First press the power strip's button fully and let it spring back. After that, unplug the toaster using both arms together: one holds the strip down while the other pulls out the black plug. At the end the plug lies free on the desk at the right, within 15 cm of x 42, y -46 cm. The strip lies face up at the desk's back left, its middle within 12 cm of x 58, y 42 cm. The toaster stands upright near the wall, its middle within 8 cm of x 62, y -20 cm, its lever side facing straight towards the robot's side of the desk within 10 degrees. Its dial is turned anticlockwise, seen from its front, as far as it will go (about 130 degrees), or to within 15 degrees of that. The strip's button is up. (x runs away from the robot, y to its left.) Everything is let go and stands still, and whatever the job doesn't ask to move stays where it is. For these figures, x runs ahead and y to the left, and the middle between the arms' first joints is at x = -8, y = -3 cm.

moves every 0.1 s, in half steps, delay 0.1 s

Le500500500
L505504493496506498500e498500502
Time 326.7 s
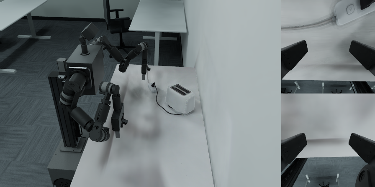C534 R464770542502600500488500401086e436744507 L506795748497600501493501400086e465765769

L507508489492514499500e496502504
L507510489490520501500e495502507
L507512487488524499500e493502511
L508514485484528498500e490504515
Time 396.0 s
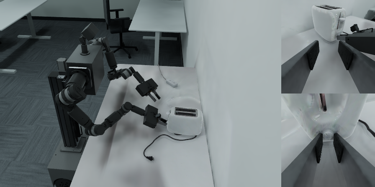C534 R543804600587549497488515402020e430777554 L529780639561547437428500431038e453779738

R500500498494500501500
hold
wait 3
R500502498484502504500
R500504498468502506500
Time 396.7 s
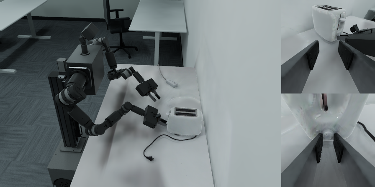C534 R543804600587549493488507401020e431776556 L529780639561547437428500431038e453779738

R502500498462502506500
R500500498462500506500
R500498498464500504500
R500498498462500504500
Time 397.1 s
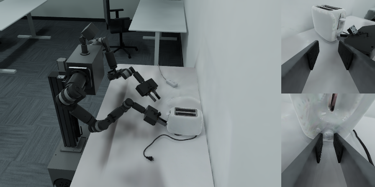C534 R543804599585549479488479403020e436772563 L529780639561547437428500431038e453779738

R500498498462500504500e528474531
R500498498462500504500e528472531
R500498498462500506500
R500498498462500506500
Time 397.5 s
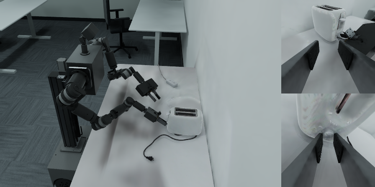C534 R543804599583544465489452413020e440768569 L529780639561547437428500431038e453779738

R500498498480500502500
hold
hold
hold
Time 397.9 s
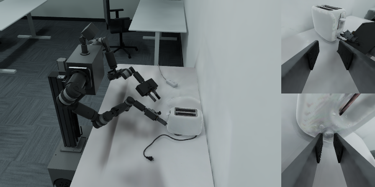C534 R543804599582542462490444418020e441766573 L529780639561547437428500431038e453779738

hold
R500500500500500500515
R500500500500500500515
R500500500500500500505
hold
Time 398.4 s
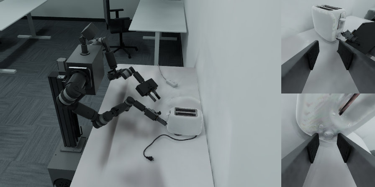C534 R543804599582542461490444418035e441767572 L529780639561547437428500431038e453779738

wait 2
R498502502516500498500
R494502503534502496500
R494502501538502496500
R494502501538500494500
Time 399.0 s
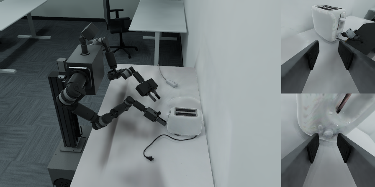C534 R542804599583547469488461409035e440768567 L529780639561547437428500431038e453779738

R496502500522500496500
R500502498522500498500e500502468
R500500502534500496500e497504456
R502502500538500496500
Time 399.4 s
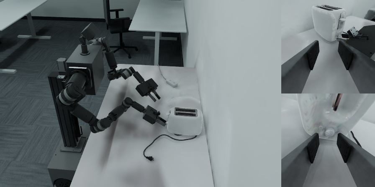C534 R542804599585549480486483402035e438771559 L529780639561547437428500431038e453779738

R500502502538500496500
R500502500538500494500
R500502500538500494500
R500500500538500496500
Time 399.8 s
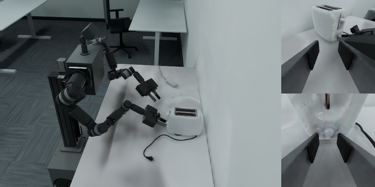C534 R542804600587550494487512402035e434774551 L529780639561547437428500431038e453779738

R500500502538500496500
R502500500534500494500
R504500500530500495500
R504500500524500497500
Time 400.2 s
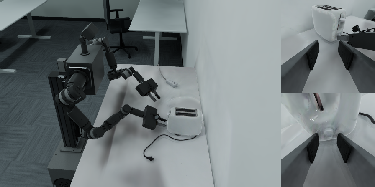C534 R542804601588546507487538408035e428776546 L529780639561547437428500431038e453779738

R504500500524498497500
R504500502528498497500
R504500500526500497500
R502500500512500499500
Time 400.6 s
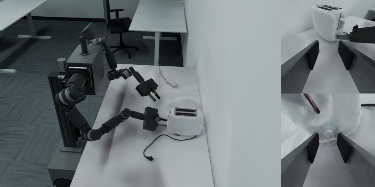C534 R543804601589542516489555417035e425778543 L529780639561547437428500431038e453779738

hold
hold
hold
R500500502500500500495
R500500500500500500495
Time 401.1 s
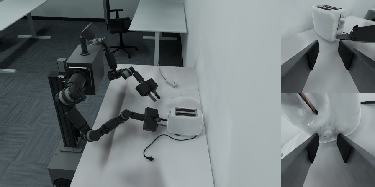C534 R543804601589542516489556418032e424778543 L529780639561547437428500431038e453779738

R500500500500500500490
R500500500500500500490
R500500500500500500490
R500500500500500500490
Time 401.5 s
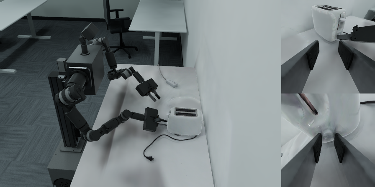C534 R543804601589542516489556418020e424778543 L529780639561547437428500431038e453779738

R500500500500500500490
R500500500500500500495
R500500500500500500495
R500500500484500502495
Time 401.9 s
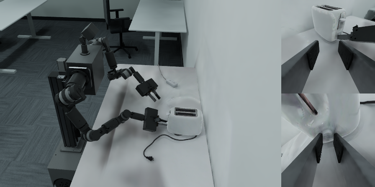C534 R543804601589542516489556418020e425778543 L529780639561547437428500431038e453779738

R500502498466500504505
R500500496460500504500
R500500498462500504500
R500500498462502506500
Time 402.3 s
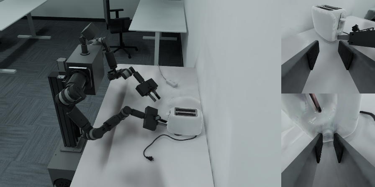C534 R543804600588547504488531406020e430775547 L529780639561547437428500431038e453779738

R500500498462502506500
R500500498462500504500
R500500498462500504500
R500500498460500506500
